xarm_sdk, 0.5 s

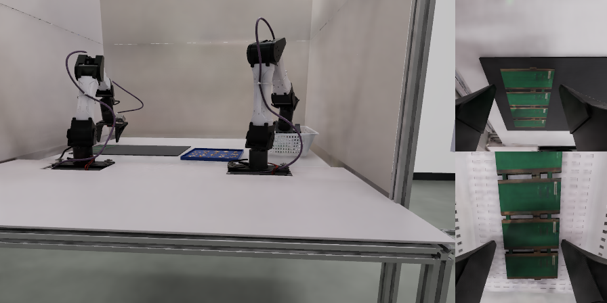R 325 -422 23, 59 0 -81, -3 -100 -2, 94. L 406 430 37, 18 0 -98, -2 -100 0, 94. Camera -890 -273 226, 98 8 -18, 8 -100 0
right.set_servo_cartesian([324.9, -421.5, 23.0, -178.4, -36.3, -2.5])
right.set_gripper_position(847)
left.set_servo_cartesian([406.4, 430.2, 37.1, -179.8, -10.5, -1.0])
left.set_gripper_position(845)

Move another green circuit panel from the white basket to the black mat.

right.set_servo_cartesian([332.5, -424.0, 27.5, -178.7, -38.8, -1.8])
right.set_gripper_position(846)
left.set_servo_cartesian([360.0, 401.3, 82.0, -180.3, -22.3, -1.2])
left.set_gripper_position(849)
